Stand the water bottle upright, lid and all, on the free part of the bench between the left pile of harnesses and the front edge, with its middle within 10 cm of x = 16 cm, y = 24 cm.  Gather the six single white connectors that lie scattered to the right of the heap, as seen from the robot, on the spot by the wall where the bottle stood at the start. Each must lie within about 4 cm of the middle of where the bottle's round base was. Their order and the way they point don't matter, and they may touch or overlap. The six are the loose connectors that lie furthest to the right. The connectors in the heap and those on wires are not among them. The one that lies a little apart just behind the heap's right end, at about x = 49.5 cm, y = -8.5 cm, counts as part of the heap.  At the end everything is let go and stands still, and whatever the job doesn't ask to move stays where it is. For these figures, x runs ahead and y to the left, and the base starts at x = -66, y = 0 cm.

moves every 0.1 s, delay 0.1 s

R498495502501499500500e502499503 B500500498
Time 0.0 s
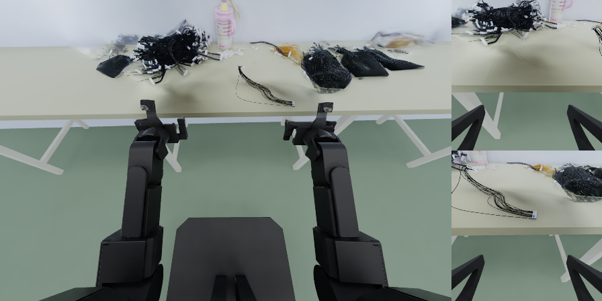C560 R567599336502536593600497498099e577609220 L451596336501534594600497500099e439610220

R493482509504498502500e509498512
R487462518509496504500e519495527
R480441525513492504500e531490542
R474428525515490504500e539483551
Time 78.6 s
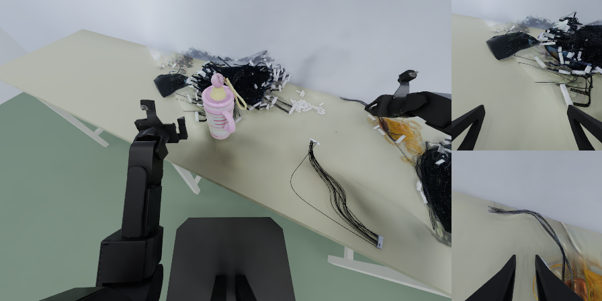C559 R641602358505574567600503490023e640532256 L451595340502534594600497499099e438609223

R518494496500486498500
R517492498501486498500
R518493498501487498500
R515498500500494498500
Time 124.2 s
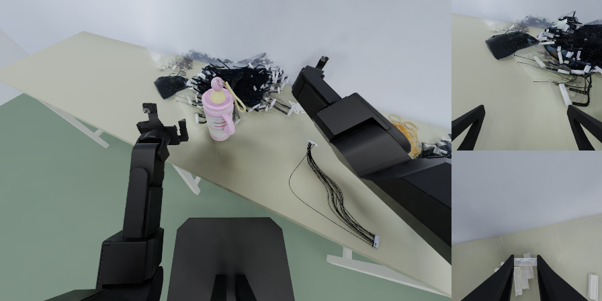C560 R598610390542574552578500438027e595569294 L458599338502534594600497499099e446610221

R499499501501499500514
R499499500501499500512
R500500499500500500506
hold
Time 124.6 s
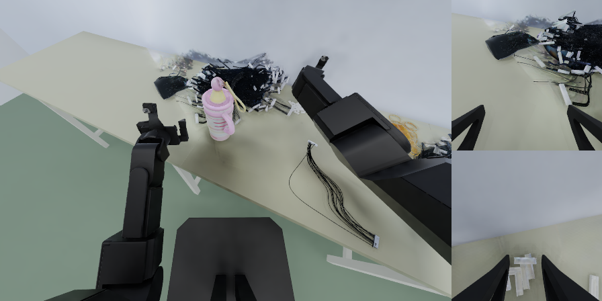C560 R598609390541574553579500438038e595569294 L458599338502534594600497499099e446610221

hold
hold
R501489499
R501477498
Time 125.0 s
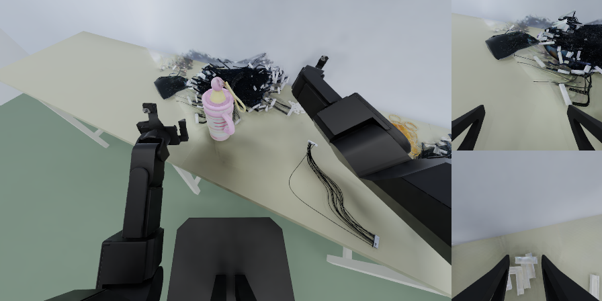C560 R597609390540575553579501438038e596568294 L458599338502534594600497499099e445610221

R505465490502497498506
R511461481503494497506
R515464475505492496500
R510478469504492496500
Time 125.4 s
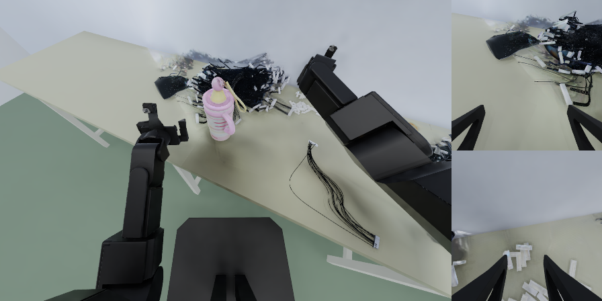C560 R598598385537575555582502442043e604567290 L458599338501534594600497499099e446610221

R506484467503491497500
R504482470503491497500
R507481474503493497500e531490478
R506484478502494498500e526489482
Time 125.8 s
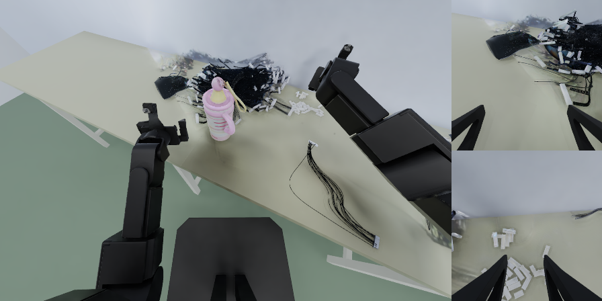C560 R600592372533573561587502451043e617567280 L458599338502534594600497499099e446610221

R504488481501494498500
R504493486501496498500
R504496488
R505496490500498499500
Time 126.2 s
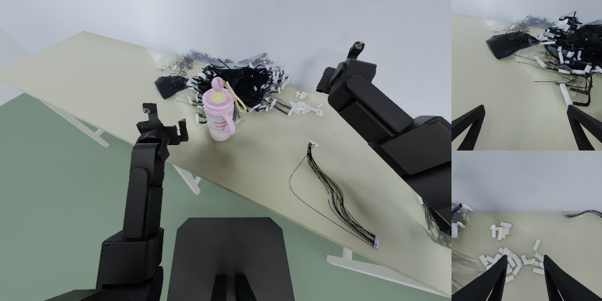C560 R601587366530571564590501457043e624565275 L458599338502534594600497499099e446610221

R506495491
R507496491500499499500
R505496492500498499500
R506497492
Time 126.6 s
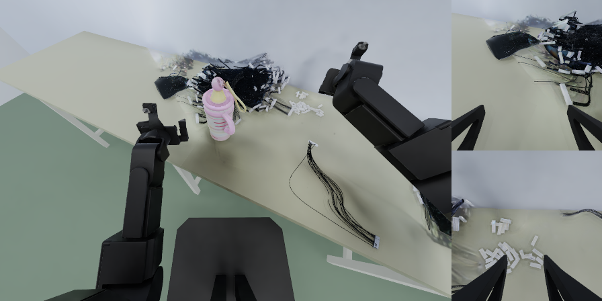C560 R601586363528571565592501460043e626564272 L458599338502534594600497499099e446610221

R507496492501499499500
R506497495
R506498496
R505499499
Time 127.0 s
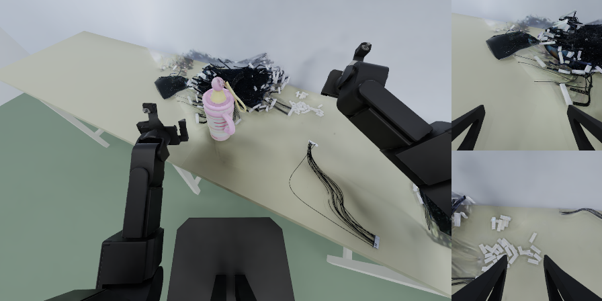C560 R601585361527570566592501461043e628564270 L458599338502534594600497499099e446610221

R506499499
R506499499
R506499499
R505500499
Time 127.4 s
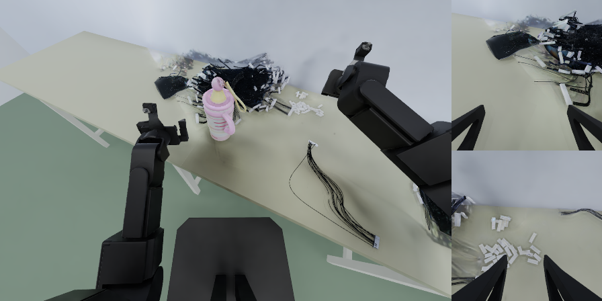C560 R602585361527570566592501461043e628563270 L458599338502534594600497499099e446610221

R502500500
hold
hold
hold
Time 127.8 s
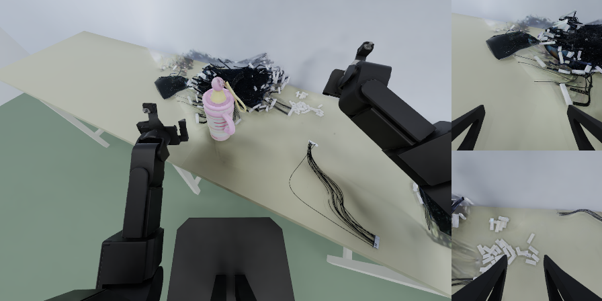C560 R602585361527570566592500461043e629563270 L458599338502534594600497499099e446610221

hold
hold
hold
hold
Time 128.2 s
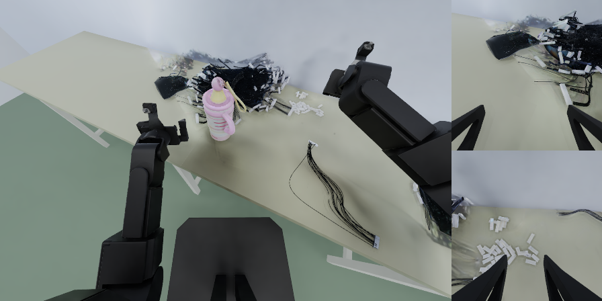C560 R602585361528570566592500461043e629563270 L458599338502534594600497499099e446610221

hold
hold
hold
hold
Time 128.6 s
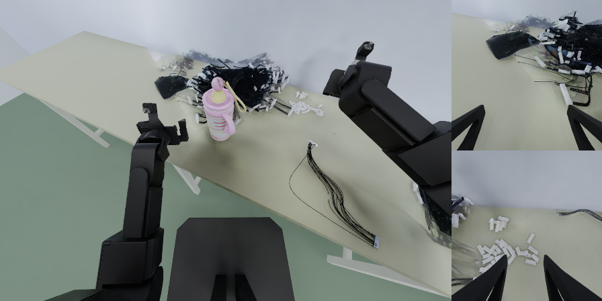C560 R602585361528570566592500461043e629563270 L458599338502534594600497499099e446610221

hold
hold
hold
hold
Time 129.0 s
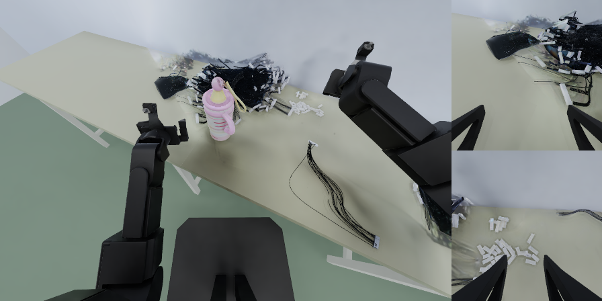C560 R602585361528570566592500461043e629563270 L458599338502534594600497499099e446610221

done
